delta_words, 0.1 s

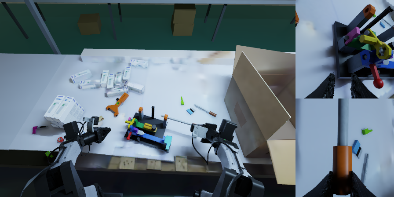R 279 754 398, -28 61 74, 23 -71 67, 20. L -223 746 379, 64 45 62, 75 -53 -39, 21. Camera 872, -1 78 62, 100 1 0

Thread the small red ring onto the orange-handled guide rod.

R left 7 down 1 away 3 tipaway 0 close 20 L right 0 close 1
